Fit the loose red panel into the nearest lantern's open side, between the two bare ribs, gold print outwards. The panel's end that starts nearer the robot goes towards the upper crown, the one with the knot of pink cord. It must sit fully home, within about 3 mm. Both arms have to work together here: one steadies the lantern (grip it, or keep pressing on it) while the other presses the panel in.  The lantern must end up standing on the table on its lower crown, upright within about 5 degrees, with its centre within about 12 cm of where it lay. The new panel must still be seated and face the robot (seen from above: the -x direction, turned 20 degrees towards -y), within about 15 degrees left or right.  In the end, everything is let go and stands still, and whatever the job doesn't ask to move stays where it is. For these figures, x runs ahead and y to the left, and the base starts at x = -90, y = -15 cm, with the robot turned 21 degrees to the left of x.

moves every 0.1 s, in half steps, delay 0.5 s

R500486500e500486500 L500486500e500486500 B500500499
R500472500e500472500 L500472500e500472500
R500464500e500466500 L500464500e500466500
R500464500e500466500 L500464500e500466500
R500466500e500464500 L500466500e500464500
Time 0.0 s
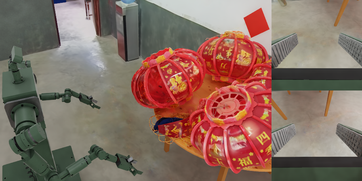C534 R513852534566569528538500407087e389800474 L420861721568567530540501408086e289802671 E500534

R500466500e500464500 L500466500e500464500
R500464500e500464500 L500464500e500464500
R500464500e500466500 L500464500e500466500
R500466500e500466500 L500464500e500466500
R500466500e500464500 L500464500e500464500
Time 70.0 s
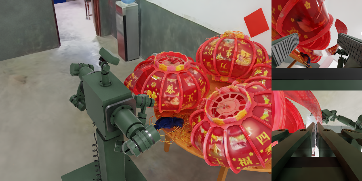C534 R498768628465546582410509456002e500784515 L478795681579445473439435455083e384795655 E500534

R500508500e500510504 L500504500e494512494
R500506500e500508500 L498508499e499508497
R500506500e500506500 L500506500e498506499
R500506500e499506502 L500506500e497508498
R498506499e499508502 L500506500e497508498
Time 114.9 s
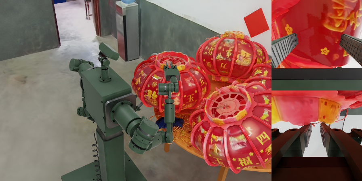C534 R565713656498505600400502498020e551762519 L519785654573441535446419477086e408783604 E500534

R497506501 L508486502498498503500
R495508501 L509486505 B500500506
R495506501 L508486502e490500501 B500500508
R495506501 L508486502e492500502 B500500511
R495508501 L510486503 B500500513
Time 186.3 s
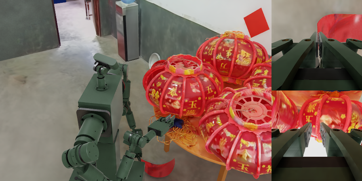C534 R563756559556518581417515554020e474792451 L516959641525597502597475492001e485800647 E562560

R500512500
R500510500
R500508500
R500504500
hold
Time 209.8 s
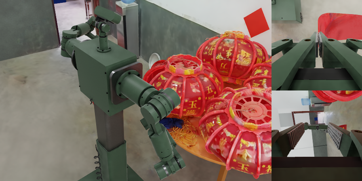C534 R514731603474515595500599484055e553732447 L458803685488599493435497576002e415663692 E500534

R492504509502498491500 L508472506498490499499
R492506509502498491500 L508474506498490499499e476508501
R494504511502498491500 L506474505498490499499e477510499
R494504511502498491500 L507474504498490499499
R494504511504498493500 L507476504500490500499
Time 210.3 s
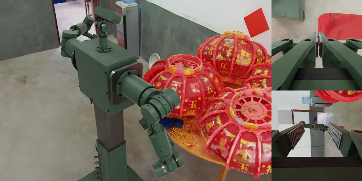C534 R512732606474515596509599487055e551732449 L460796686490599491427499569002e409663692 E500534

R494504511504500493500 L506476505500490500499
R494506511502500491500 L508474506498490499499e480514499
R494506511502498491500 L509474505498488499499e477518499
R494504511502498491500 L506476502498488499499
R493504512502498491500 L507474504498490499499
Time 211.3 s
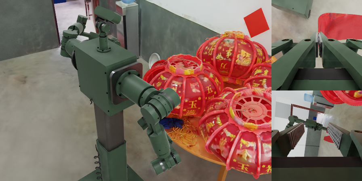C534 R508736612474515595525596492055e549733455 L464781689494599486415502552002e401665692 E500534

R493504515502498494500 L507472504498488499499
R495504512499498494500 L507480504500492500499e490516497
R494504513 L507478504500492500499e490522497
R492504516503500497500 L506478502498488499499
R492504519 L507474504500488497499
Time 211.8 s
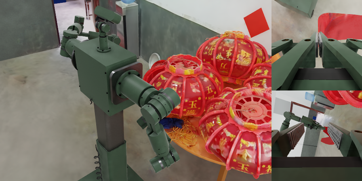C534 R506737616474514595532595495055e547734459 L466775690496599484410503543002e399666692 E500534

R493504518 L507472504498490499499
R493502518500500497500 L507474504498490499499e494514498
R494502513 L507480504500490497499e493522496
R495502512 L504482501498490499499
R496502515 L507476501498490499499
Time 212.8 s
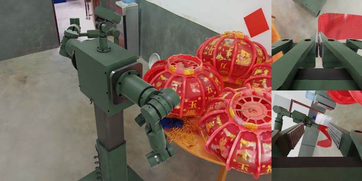C534 R503740624474515595536593495055e543734466 L469763691502598482403506525002e395669691 E500534

R496500507 L507476501498490499499
R496500507 L507474504498488499499e500510500
R498500509 L509472505500488497499e500514497
R499500507 L507476501500488497499
R499500504 L504486501500492500499
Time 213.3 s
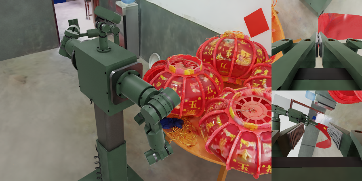C534 R502740626474515595536593495055e542734469 L471757692504598482401507516002e395671691 E500534

L506484502500494500499
L510476500498490499499
L510472500498488499499e501510498
L509472502500486497499e501512498
L507478501500488497499
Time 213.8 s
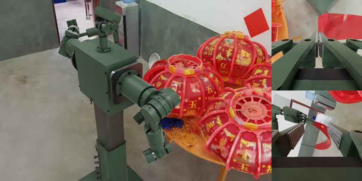C534 R502741628474515595536593495055e541733471 L473751692507598482401509505002e395671691 E500534

L507478501498490499499
L510474500498488499499
L510472500500486497499
L510472500500486497499
L507478501501490498499e506512499
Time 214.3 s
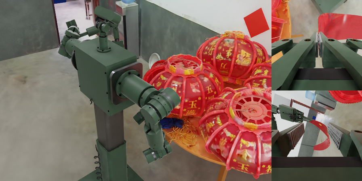C534 R502741628474515595536593495055e540733471 L476744693511598482401510494002e395672691 E500534

L507478501501490498499e508514499
L508478499498486499499
L510474500498486499499
L510472500500488497499
L508480499500490497499
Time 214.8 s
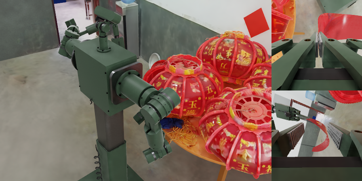C534 R502741628474515595536593495055e540733471 L478736693515597484403512481002e395671692 E500534

L508480499501490498499
L510476500501486498499e510508500
L510474500500484497499e511512499
L510476498500486497499
L507486498500492500499
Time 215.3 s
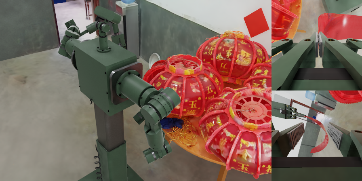C534 R502741628474515595536593495055e540733471 L480731693518597485405513470002e396671692 E500534

L507484498498492499499
L510476498500486497499
L511474499501484498499
L511474499500486497499e513508500
L510474498501486496499e513510500
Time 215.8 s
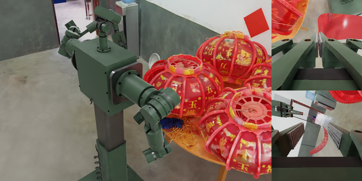C534 R502741628474515595536593495055e540733471 L483725692522597487410515458002e398672692 E500534

L511476496501484496499
L511476496501484498499
L510478498501488498499
L510478498500494497499
L511476496500496497499e524506499
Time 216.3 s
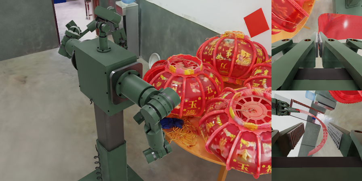C534 R502741628474515595536593495055e540733471 L486718692526596491418517445002e400672692 E500534

L514474496500496497499e527510499
L514476493500496497499
L512476495
L514478493503498497499
L515478491
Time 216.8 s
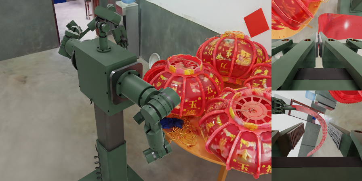C534 R501741628474515595536593495055e540733471 L488712691528596494423519439002e403671692 E500534

L514476493501500496499e528508497
L514476493e529512496
L512484492
L512484492500498497499
L512484492501498496499
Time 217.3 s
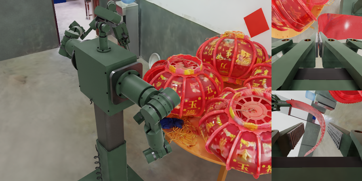C534 R501741628474515595536593495055e540733471 L492706689531595496425522437002e409672692 E500534

L509486492
L509488492e526512493
L509488492500500497499e528516492
L509490492
L504496498
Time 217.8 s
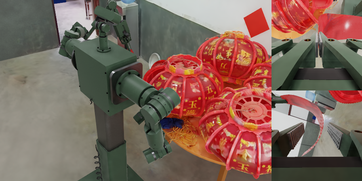C534 R501741628474515595536593495055e540733471 L495702687534594496427524436002e414672691 E500534

L505496497501500498499
L505494494
L505494494e521512494
L507494495501498498499e522514492
L508496494
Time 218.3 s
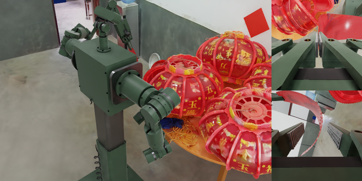C534 R501741628474515595536593495055e540733471 L497699685535594496427525437002e419674690 E500534

L504496495
L504496495500500497499
L504496495
L503498497e518510494
Le519510492
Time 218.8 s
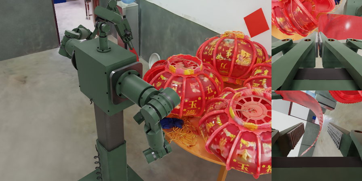C534 R501741628474515595536593495055e540733471 L498698684536593498428527436002e422675689 E500534

L503498497
L503498497
L503498497
L503496497
L503496497
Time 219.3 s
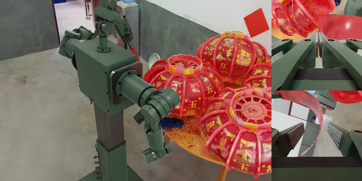C534 R501741628474515595536593495055e540733471 L499698683537593497428527436002e424676688 E500534

L503498497501500498499e514510493
L503498497e516512493
L504498495
L504498495
L503498497
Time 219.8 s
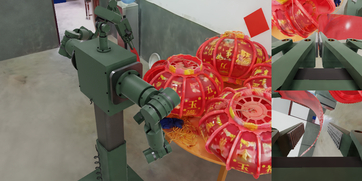C534 R501741628474515595536593495055e540733471 L500697682538593498428528436002e426677687 E500534

hold
hold
hold
hold
R505500509503498497500
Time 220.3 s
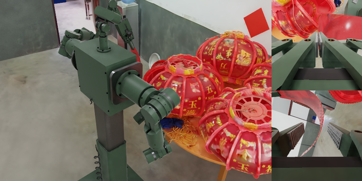C534 R501741628474515595536593495055e541733472 L501697681538592498428528436002e428678687 E500534

R511502522505496494500
R512502526504496493500
R507500514
R504500514504500495500e494498511
R508502522505498494500e493496518
R511504525504496493500
R509500515
R506500515503500497496
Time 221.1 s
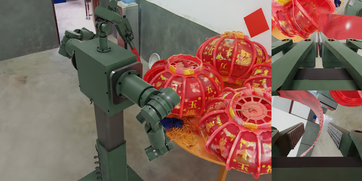C534 R504741633472513595541591499055e543732475 L501697681538592498428528436002e428678687 E500534

R506502521505498494500
R506502521504498493500
R506500515
R500500513
R499500517
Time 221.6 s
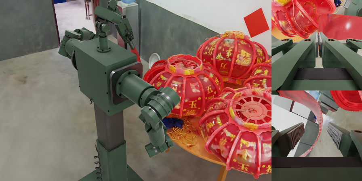C534 R506742638471512595545589503055e542731479 L501697681538592498428528436002e428678687 E500534

R499500517
R497500513501498498500
R497500513501498498496
R498500512
R497498510
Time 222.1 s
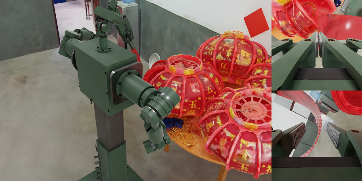C534 R506743643470511595548588505051e540730484 L501697681538592498428528436002e428678687 E500534

R497500510
R498500509
R496498507
R498498506
R498500506
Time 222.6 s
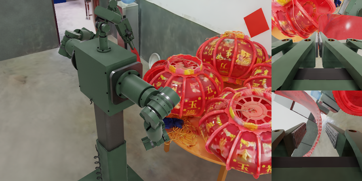C534 R505743646470511595548587505046e539729487 L501697681538592498428528436002e428678687 E500534

R498500506
R498498506
R499498504
R499500504
R499500504
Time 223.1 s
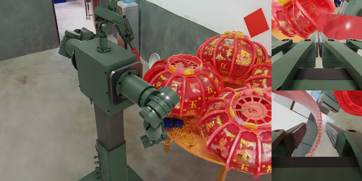C534 R505743648470511595548587505046e537728489 L501697681538592498428528436002e428678687 E500534

R499498504
R499498504
R499500504
R498500506
R498498506
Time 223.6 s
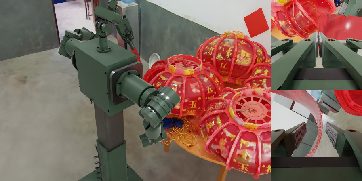C534 R504743649470511595548587505046e536728491 L501697681538592498428528436002e428678687 E500534

R499498504
R499500504
hold
hold
hold
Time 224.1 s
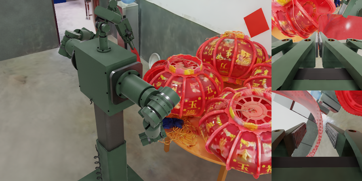C534 R504743650470511595548587505046e536727492 L501697681538592498428528436002e428678687 E500534

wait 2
R500498500500500500460
R500498500500500500460
R500500500500500500466
R500500500500500500486
hold
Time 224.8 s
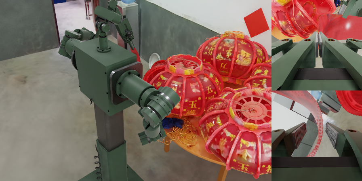C534 R504743651470511595548587506040e535727492 L501697681538592498428528436002e428678687 E500534

hold
hold
hold
hold
hold
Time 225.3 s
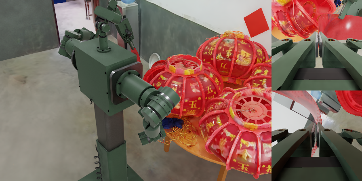C534 R504744651470511595549587505003e535727492 L501697682538592498428528436002e428678687 E500534

hold
L500498500498500499540
L500498500498500499540
L500500500500500500540
L500500500500500500522
L500498500500500500509
L502498501
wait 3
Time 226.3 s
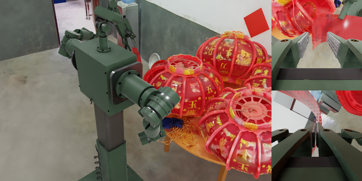C534 R504743651470511595548587506002e535727492 L501697681538592498428528436048e428678686 E500534

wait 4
B495500500
B490500500
B485500500
B482499500
B481499500
B481499500
B481499500
B481500500
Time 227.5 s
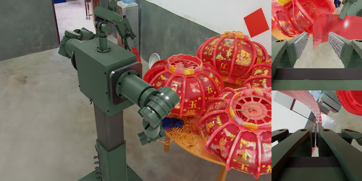C534 R502743650470511595548587506002e533727491 L499697680538592498428528436048e426678685 E500534

B481500500
B480500500
B480499500
B480499500
B481499500
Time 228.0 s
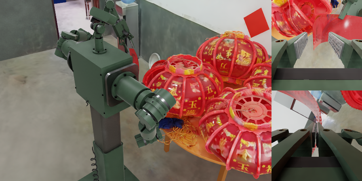C534 R498743646470511595548587506002e529727488 L495697677538592498428528436048e422678682 E500534

B481499500
B481500500
B486500500
B491500500
hold
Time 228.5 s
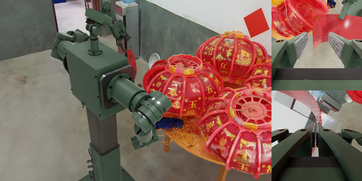C534 R493743642470511595548587506002e525727484 L490697673538592498428528436048e417678678 E500534

hold
hold
hold
L496488499
L493478499
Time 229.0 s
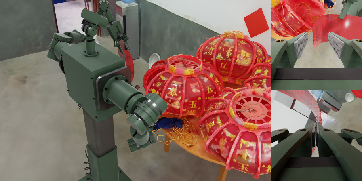C534 R490743639470511595548587506002e521727481 L487697670538592498428528436048e414677675 E500534

L496474502
L499472502
L497472500
L497476500
L506476499504502501500
L513476500509506502500e529478493
L513474500509506502500e530478491
